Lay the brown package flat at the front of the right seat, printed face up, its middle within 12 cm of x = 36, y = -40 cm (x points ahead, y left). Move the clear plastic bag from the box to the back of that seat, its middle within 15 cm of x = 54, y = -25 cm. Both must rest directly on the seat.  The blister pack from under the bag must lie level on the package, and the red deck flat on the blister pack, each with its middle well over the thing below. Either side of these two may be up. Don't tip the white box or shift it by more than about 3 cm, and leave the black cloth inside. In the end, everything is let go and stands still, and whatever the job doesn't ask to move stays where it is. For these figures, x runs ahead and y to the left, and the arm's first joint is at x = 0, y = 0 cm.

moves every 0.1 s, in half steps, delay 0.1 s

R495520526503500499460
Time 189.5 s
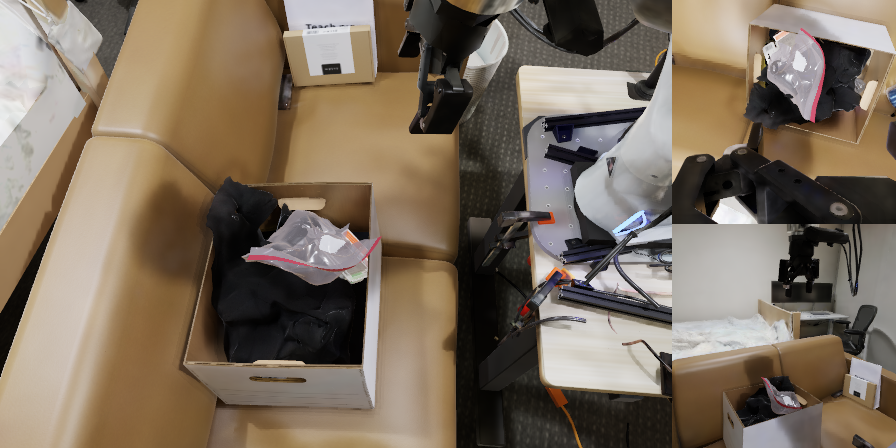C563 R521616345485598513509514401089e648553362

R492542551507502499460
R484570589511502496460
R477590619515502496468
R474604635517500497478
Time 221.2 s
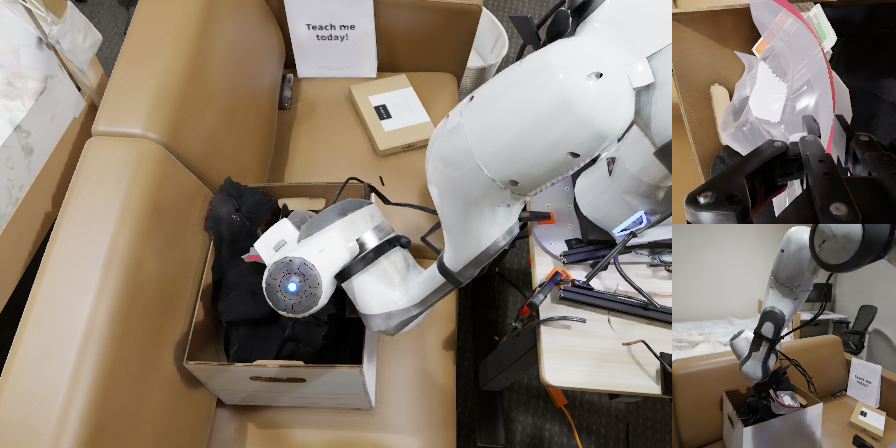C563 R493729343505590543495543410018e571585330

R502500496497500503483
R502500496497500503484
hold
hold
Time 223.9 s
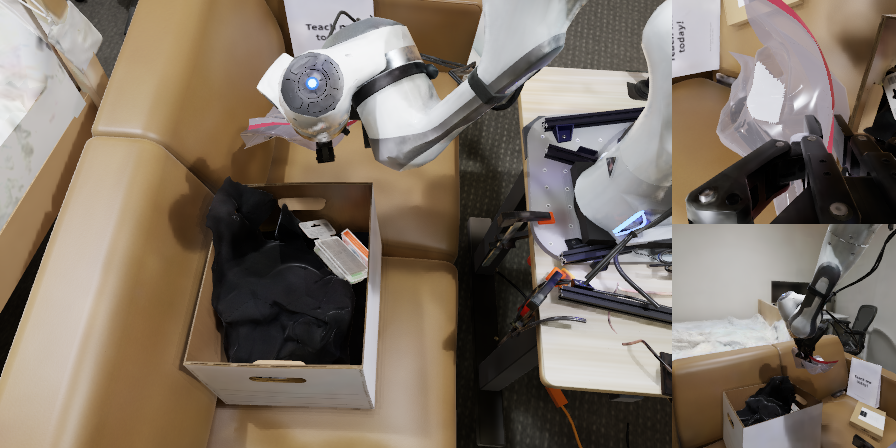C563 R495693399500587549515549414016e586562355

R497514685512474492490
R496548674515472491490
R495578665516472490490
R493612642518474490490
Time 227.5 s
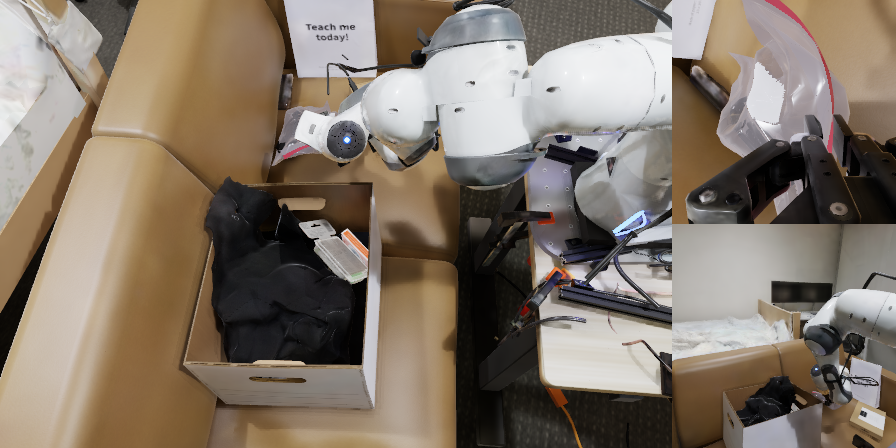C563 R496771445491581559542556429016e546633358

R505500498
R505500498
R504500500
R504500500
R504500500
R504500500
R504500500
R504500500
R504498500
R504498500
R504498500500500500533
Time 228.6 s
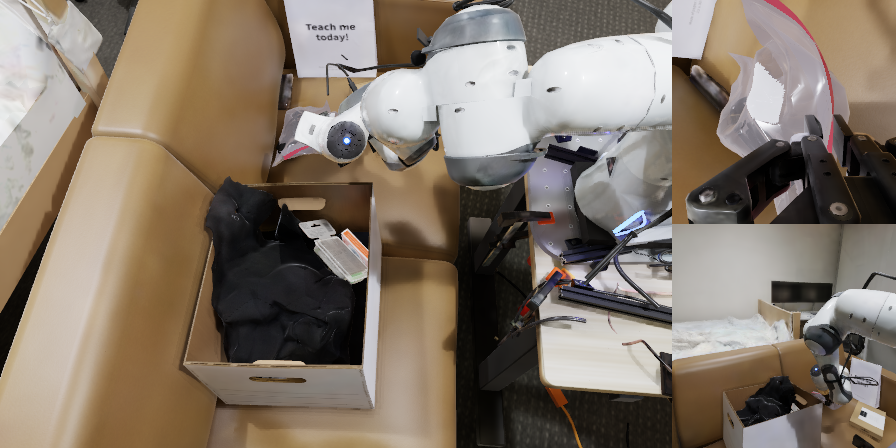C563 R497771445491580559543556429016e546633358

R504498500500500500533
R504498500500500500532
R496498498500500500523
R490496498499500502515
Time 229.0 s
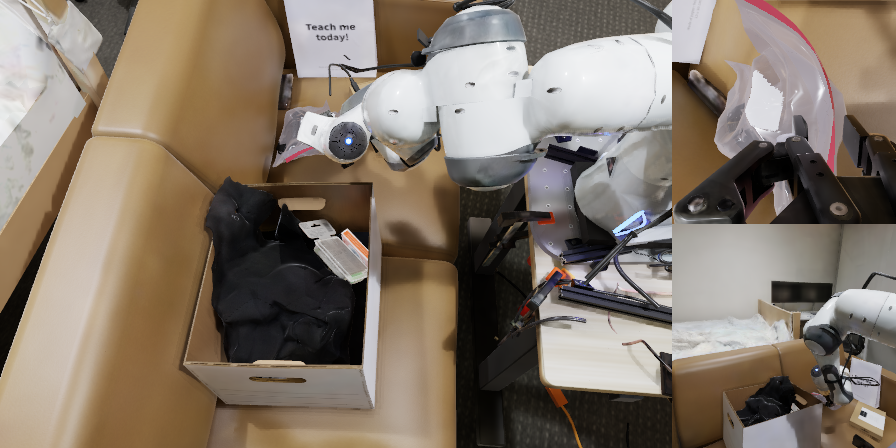C563 R499772445492580559543556429042e546633358

R487496499499500502506
R489496499
R489496499
R491496500
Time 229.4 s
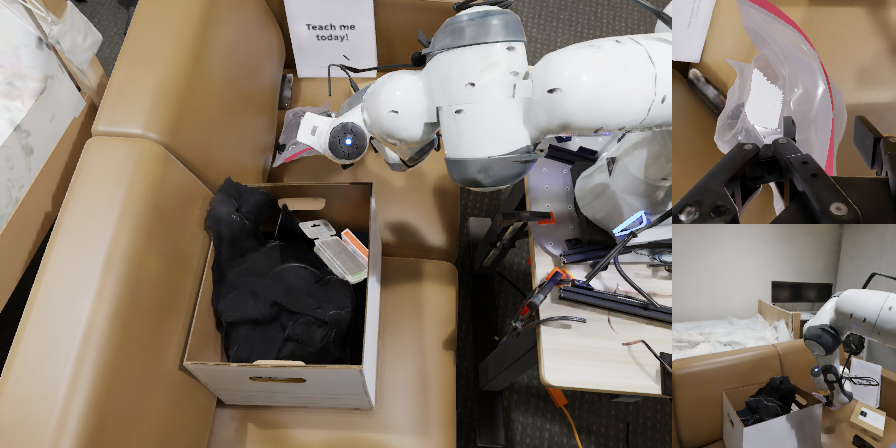C563 R498772445492580559543556429048e546633358

R495496502
hold
hold
hold
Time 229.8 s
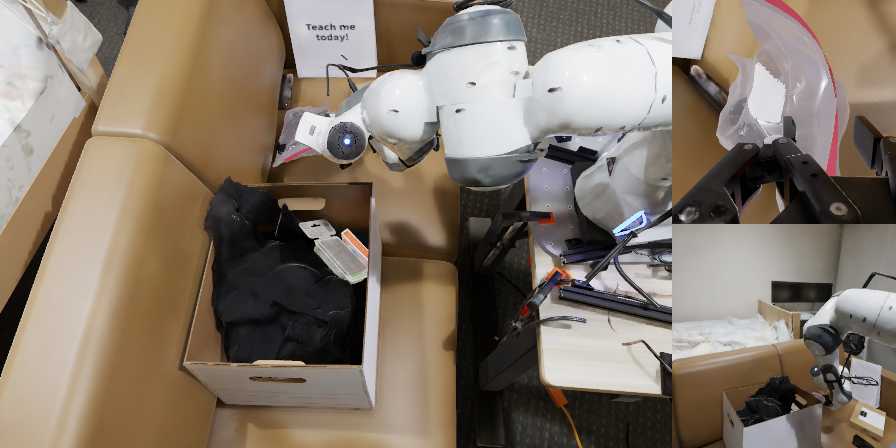C563 R497771444491580559543556429048e546632358

R504484491
R506470477
R508454464
R513442453
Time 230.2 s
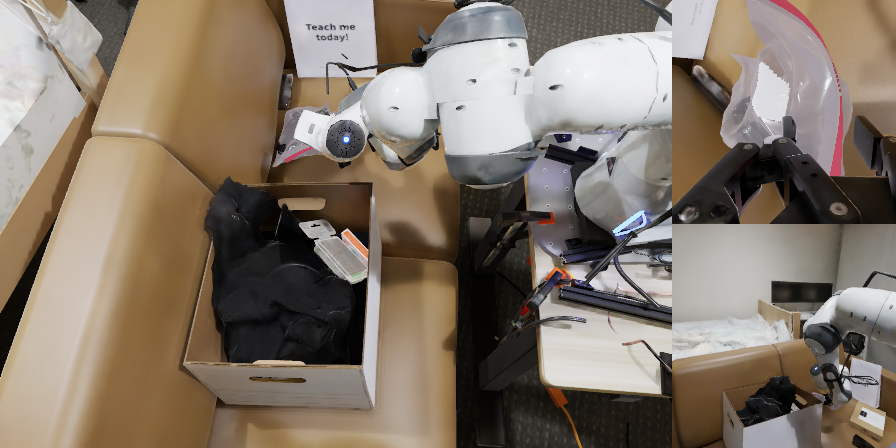C563 R496769444491581558542556429048e546630357

R517436448
R522434451
R522450466
R522466481
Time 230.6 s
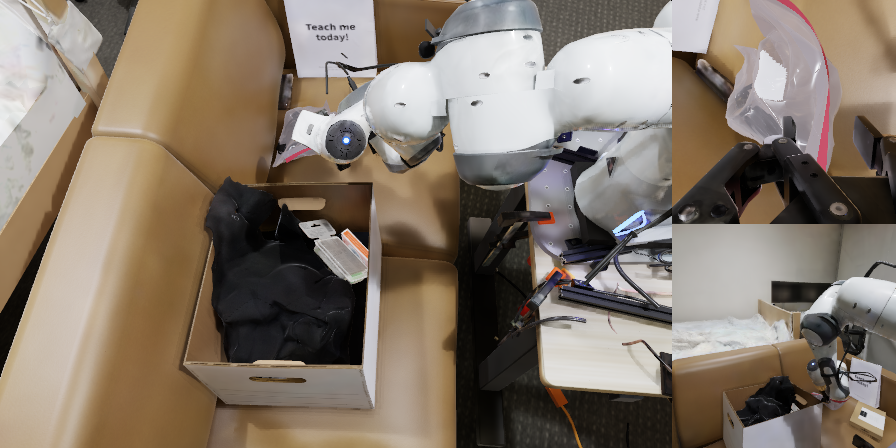C563 R496762437491581558542556428048e547623353

R519480493
R515488500
R513492501
R507492499
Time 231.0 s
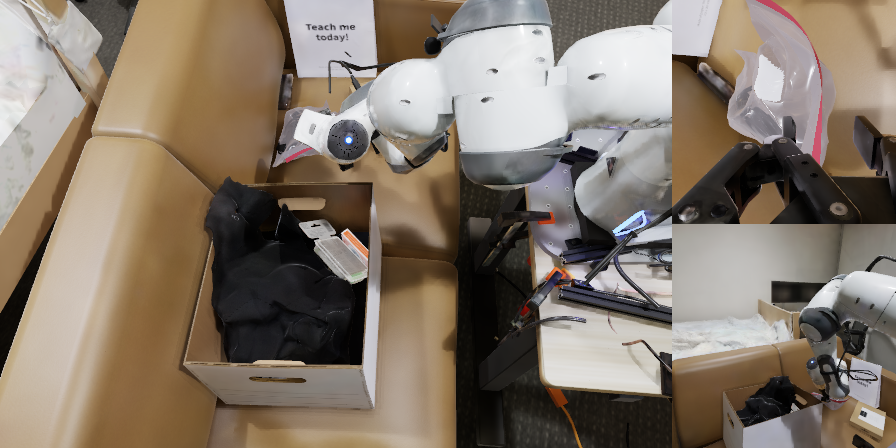C563 R498760436492581558542556428048e548620351

R502494496
R497496497
R496498498
hold
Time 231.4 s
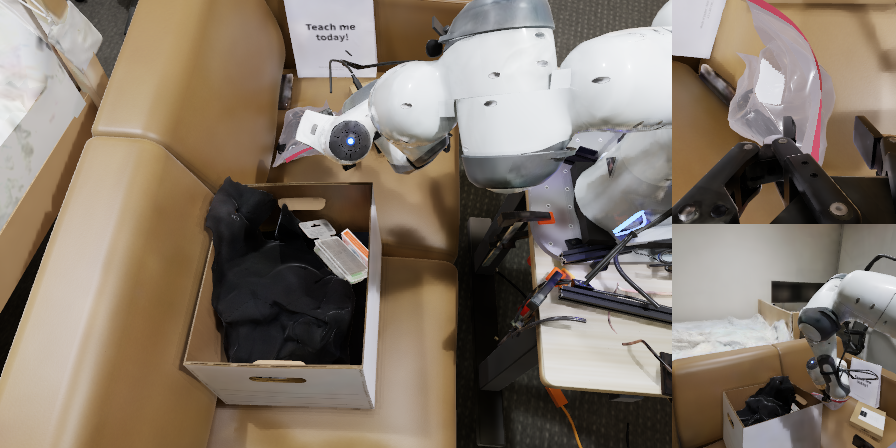C563 R499759436492580559543556429048e548620350

hold
hold
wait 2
R498468499
R498434499
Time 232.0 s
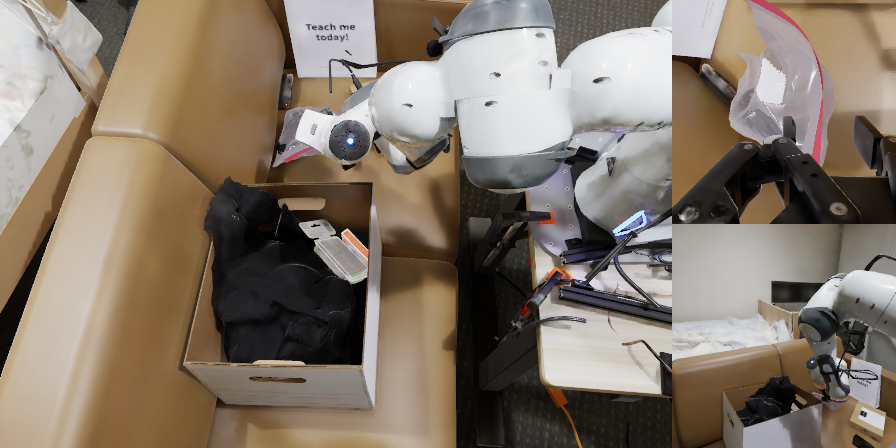C563 R498759436492580559543556429048e549618349

R498386495499502502500
R501348487499506502500
R505338456498524504500
R511342428498542505500
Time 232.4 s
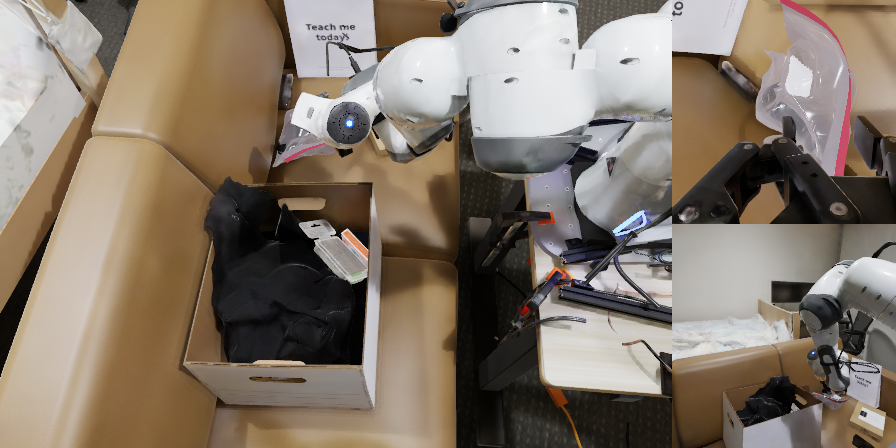C563 R496742437491580560540558429048e552607348

R513366398496556509500
R514388383495564511500
R514408379494570513500
R510420381495574515500
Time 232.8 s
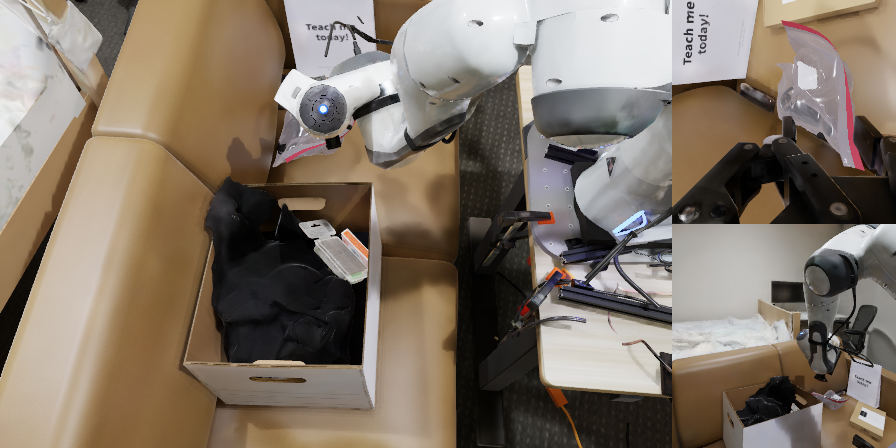C563 R496723423504580560516558420048e562589344

R499430385497574516500
R487434389499574517500
R470452383501576518500
R457468377503576517500
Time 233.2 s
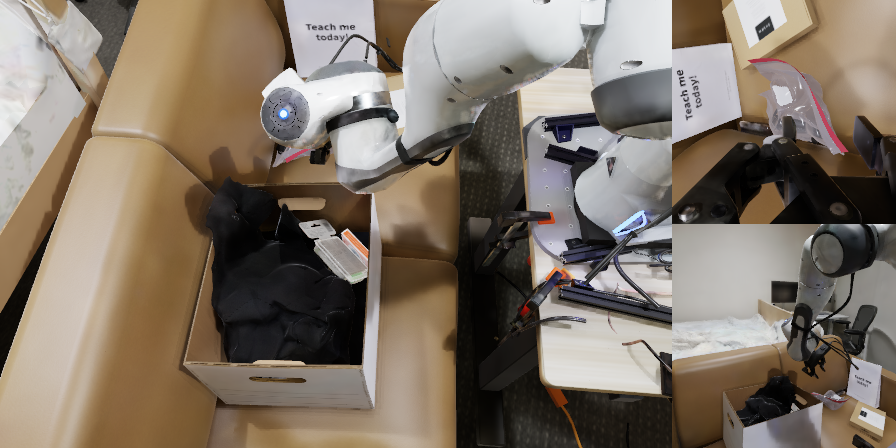C563 R497714406518583553483556419048e568583340

R437498368503574517500
R422524363506572516500
R408556368509568513500
R399582375510564511500
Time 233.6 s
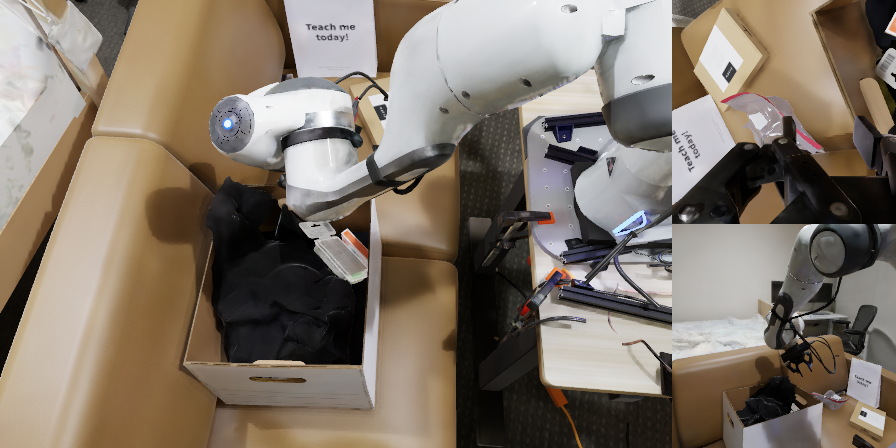C563 R490711384528587541452550428048e566587337

R401612389511558509500
R406630402512556508500
R444648450511542505500
R479656493512530503500
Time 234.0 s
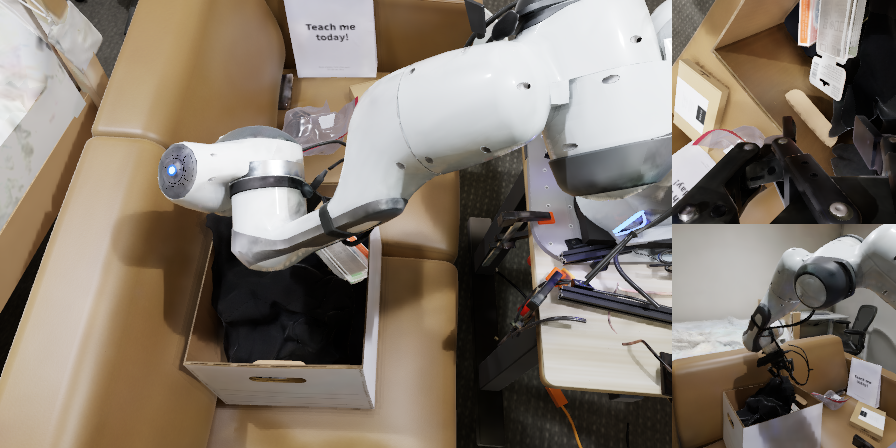C563 R479725367534588533433547442048e559602335

R505640522511518501500
R513616530509512500500
R502576521507508503500
R492544507506508505500
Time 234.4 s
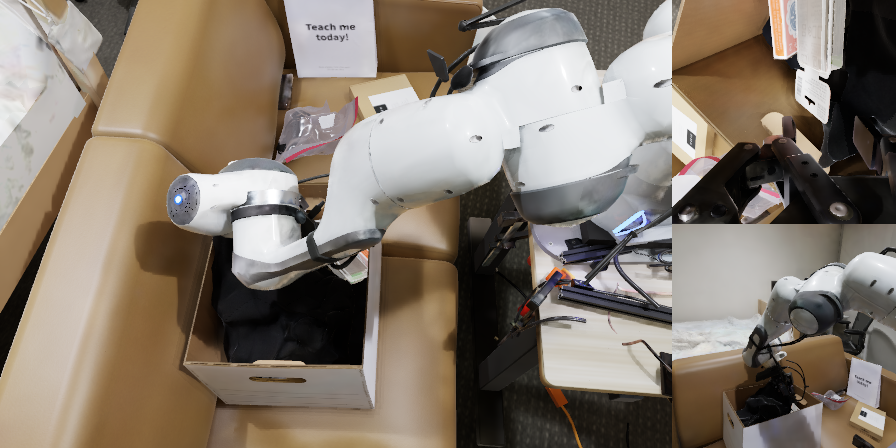C563 R482742371538586534432550447048e554613335

R486524498506506505500
R485518495505506504500
R486518496505506504500
R490520498505508504500
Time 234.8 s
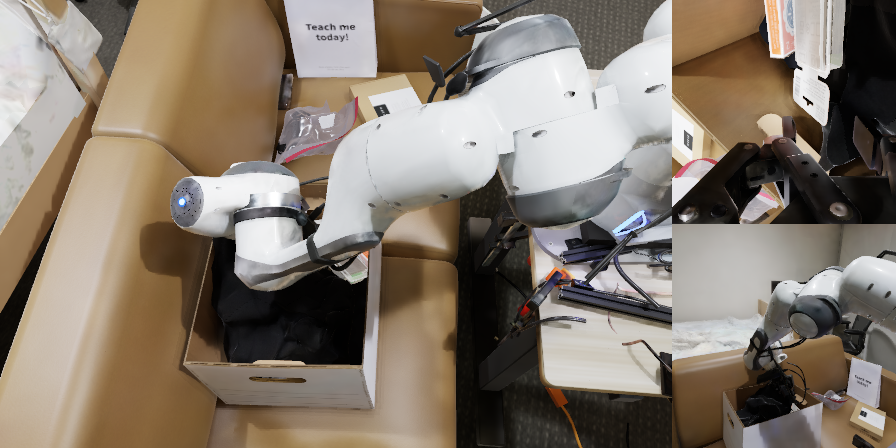C563 R481742371537587534431550447048e554615335

R493520501505506502500
R495516502505504502500
R496510505
R497504503
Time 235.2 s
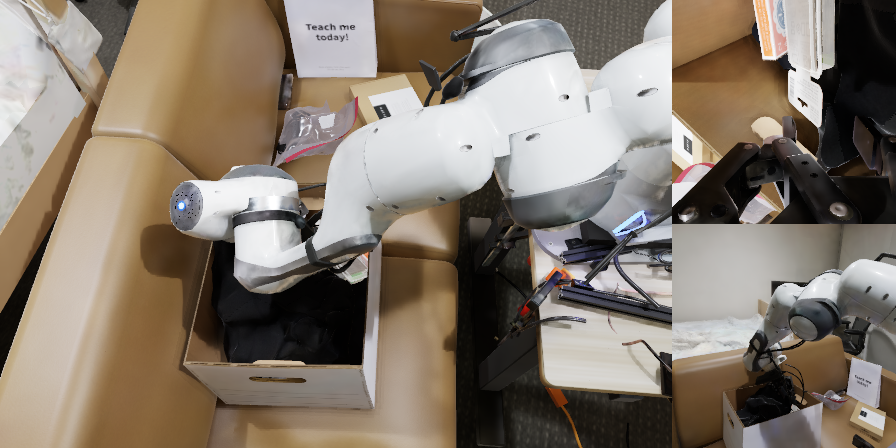C563 R481745371537587534429550450048e553617336

R497498503
R499494502
R501494503
R501494503
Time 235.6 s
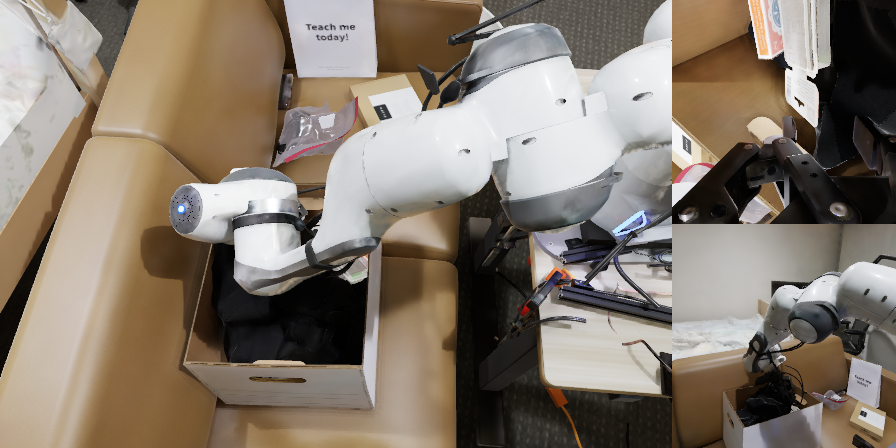C563 R480745371536587534429550451048e553618336

R503494503
R502496501
R502496501
R503496499
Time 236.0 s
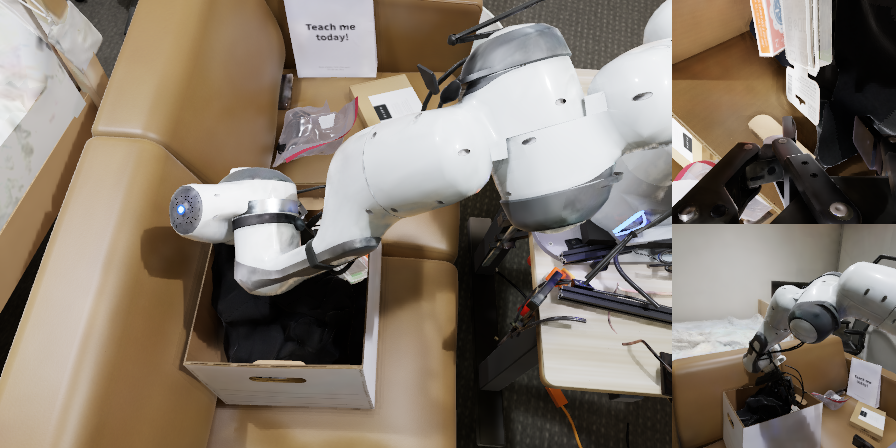C563 R480745371536586535429550450048e553618336

R503496499
R503496499
R503496499
R503496499
R503496499
R503496499
R504498500
R504498500
R504498500
R504500500
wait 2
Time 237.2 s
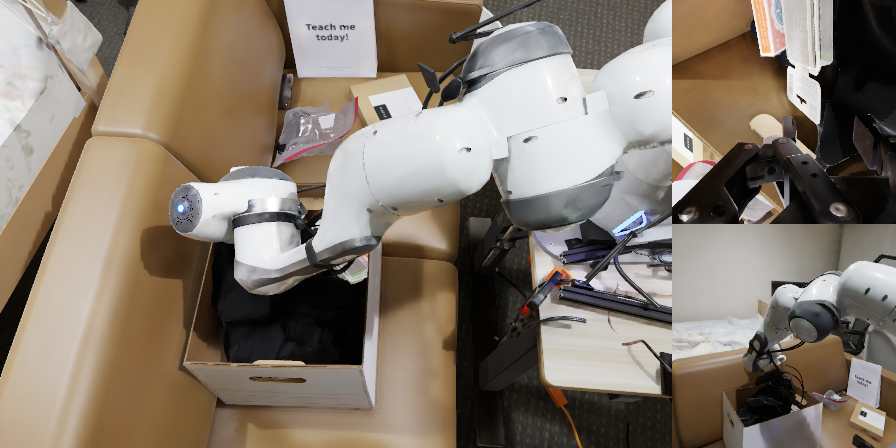C563 R480745371536586535429550451048e553618336

hold
hold
hold
hold
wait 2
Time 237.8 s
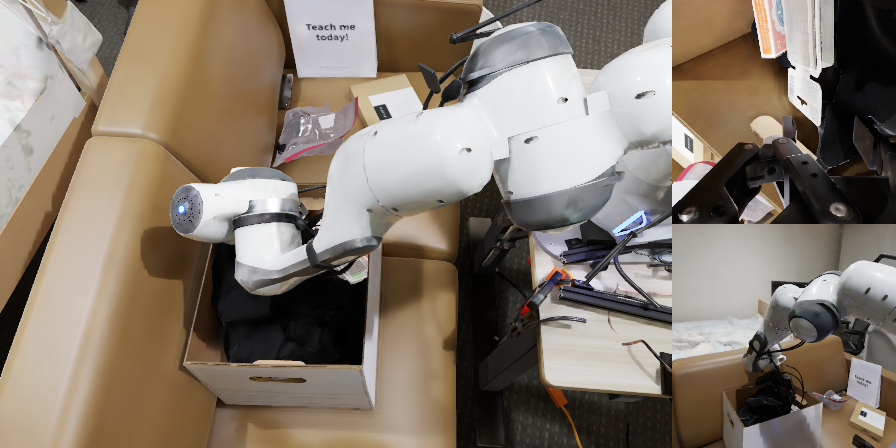C563 R481745371537586535429550451048e553618336

hold
R507522508498496499500
R518546515498494499500
R521562521496494498500
R524572524496492498500
R520574529498494499500
R517576530498494499500
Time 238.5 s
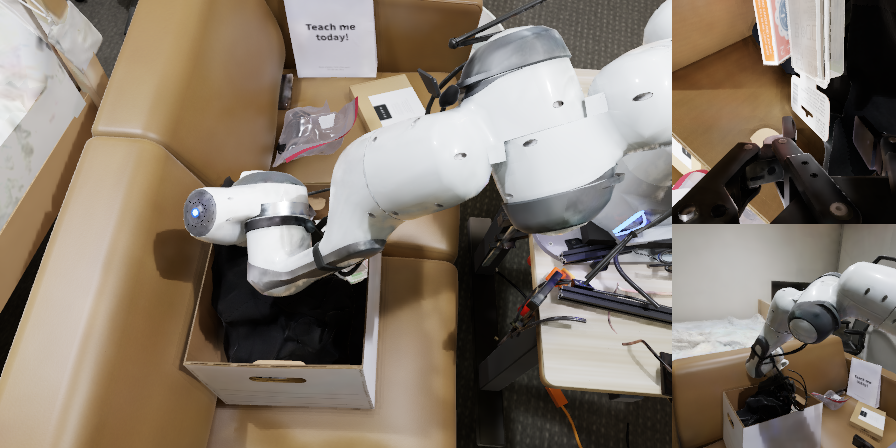C563 R485752373536586536430550450048e553619335

R514574528
R515574529
R510562522
R501548516
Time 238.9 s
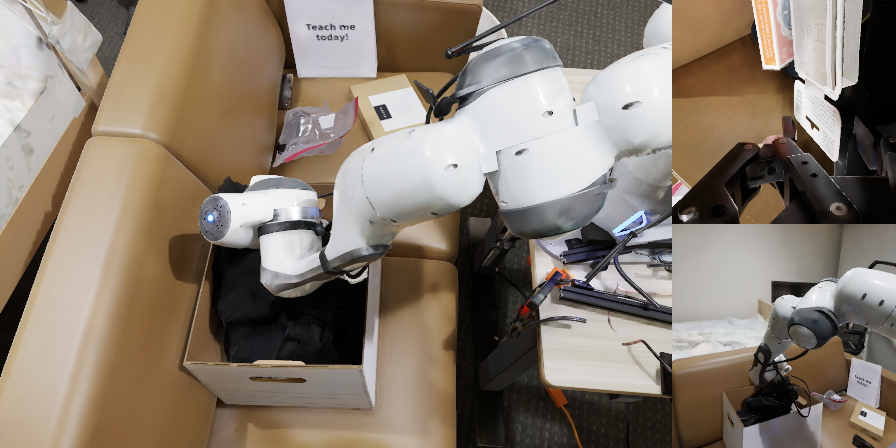C563 R488758376537585537431551450048e553622335

R496534509494498499460
R489526506493498501460
R496518509493498501460
R502514514493498501464
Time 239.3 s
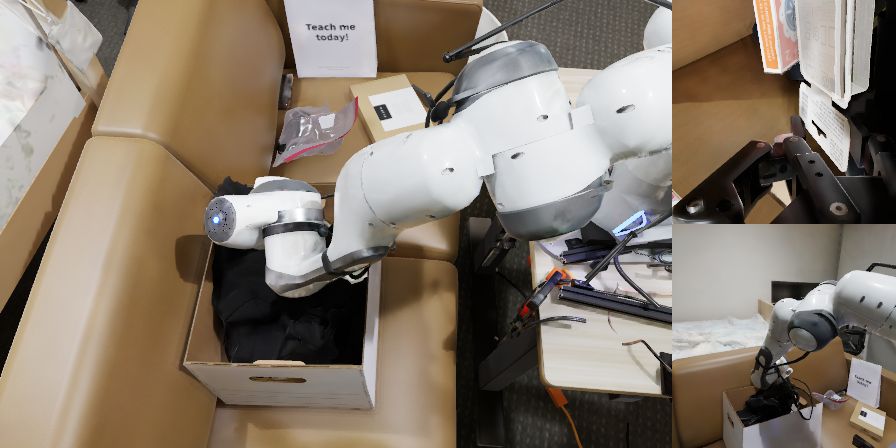C563 R489760377537585537431552450027e552623336

R510508518493498501473
R512504517494500499482
R508500510494500499492
R502498505493500501500
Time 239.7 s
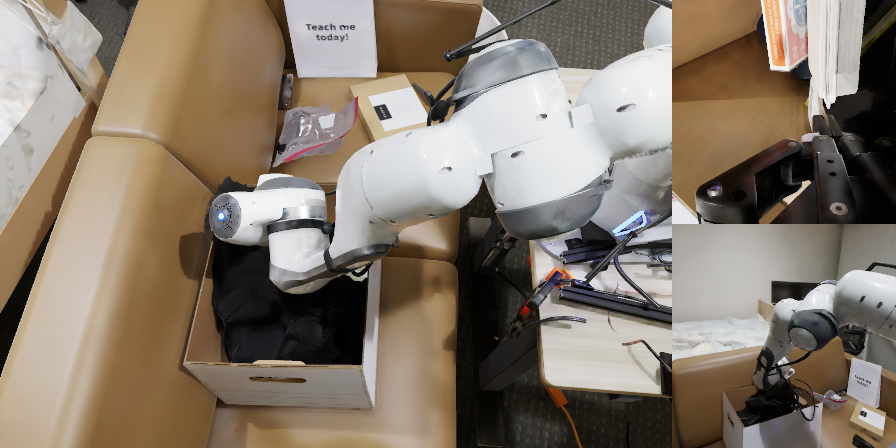C563 R491761379537585537431552449003e552623336

R499500502495500502500
hold
hold
hold
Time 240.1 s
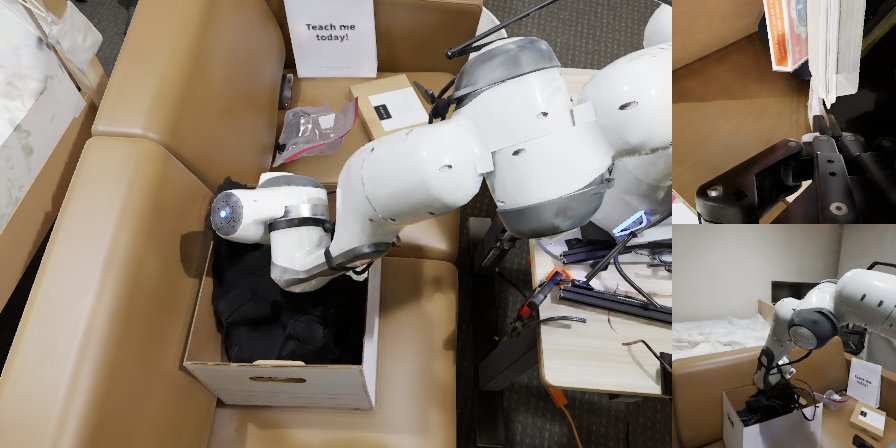C563 R491761380536586537431551449003e552622336

hold
R497498503
R497498503
hold
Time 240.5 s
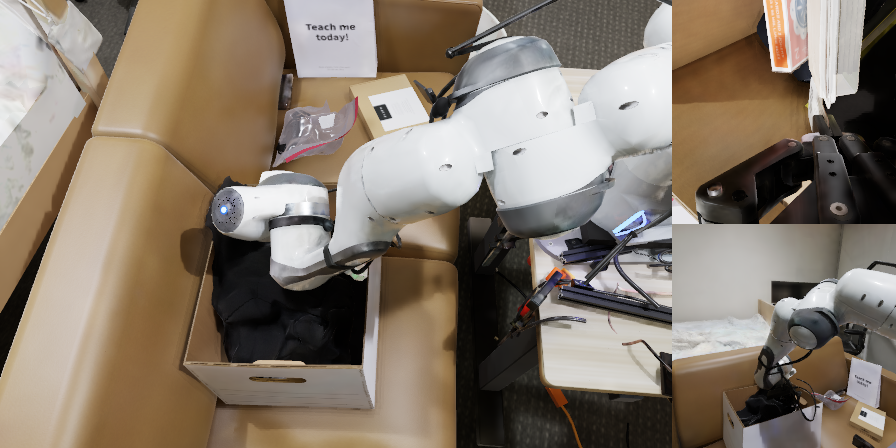C563 R491761380536586535431550448003e552622336

hold
hold
hold
R497486503492500507498
R494470504484500515497
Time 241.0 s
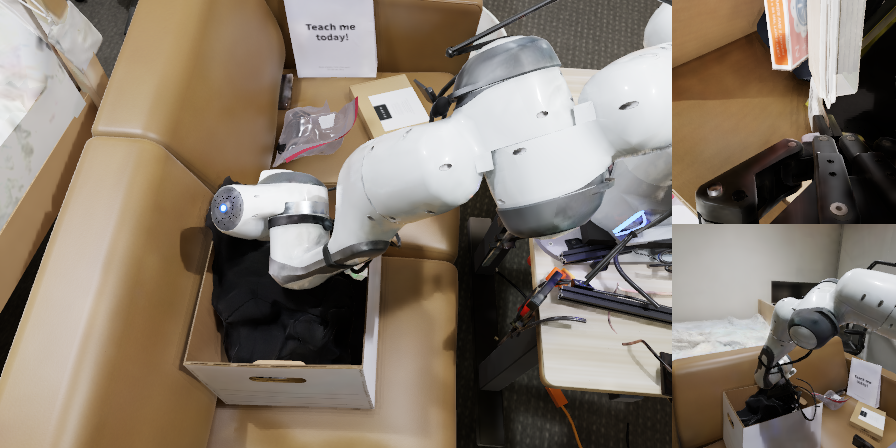C563 R490761380535587535430549448003e553621336

R492452507479500521498
R495438506475502526497
R495420506473502525497
R497406503471502524497
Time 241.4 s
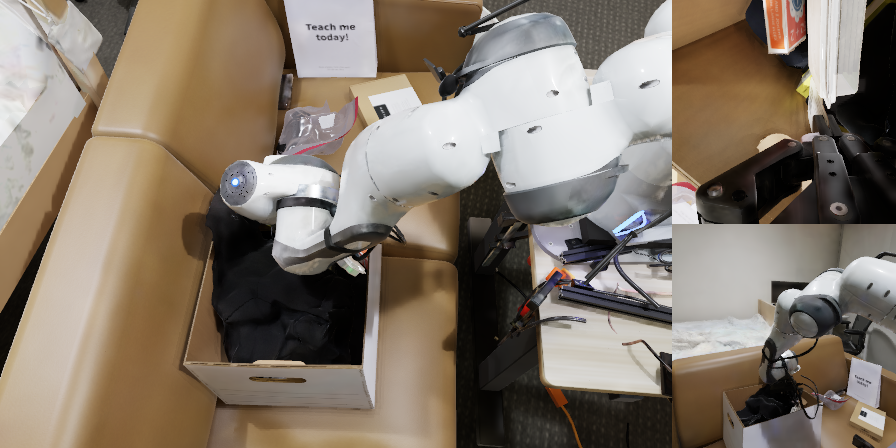C563 R487754382524593527425535443003e554612338

R496386500474502519497
R491372496477502516497
R487356494482502511497
R485344495486502507497
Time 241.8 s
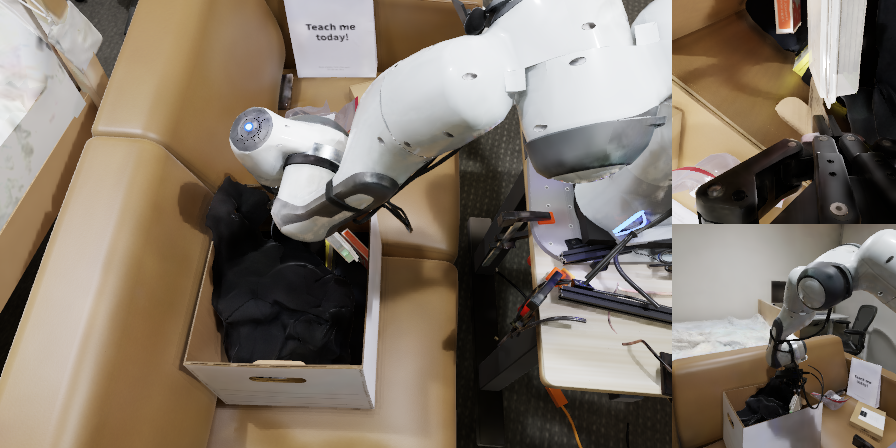C563 R484738384515597517422522441003e558597342

R487352499490500502497
R494364499
R503410499
R509450500
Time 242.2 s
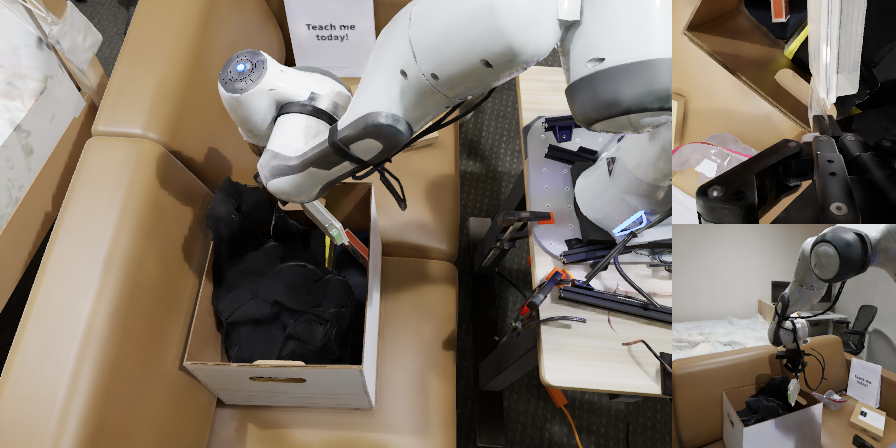C563 R481718384511599512421516441003e564585345

R513482501502498495498
R512498503505498494497
R509498504505498494498
R503496503504500495498
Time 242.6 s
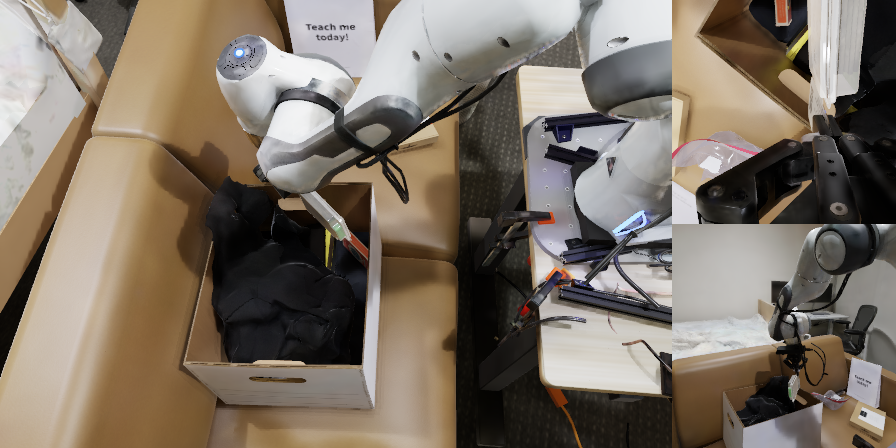C563 R482716383513598513422518439003e566582345

R498496504
R494496504
R493496501
R494498499
